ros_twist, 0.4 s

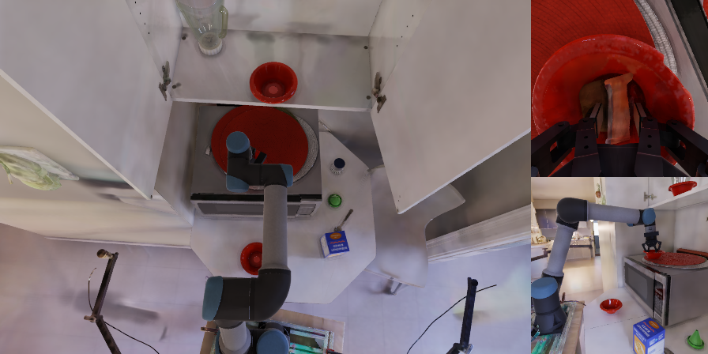R 647 229 348, 11 -4 -99, -94 32 -12, 36. Camera 140 55 1596, 36 7 -93, 19 -98 0

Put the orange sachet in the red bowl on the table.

twist: {linear: {x: 0.000, y: 0.000, z: -0.009}, angular: {x: 0.00, y: 0.00, z: 0.00}}
gripper: {position: 0.036}
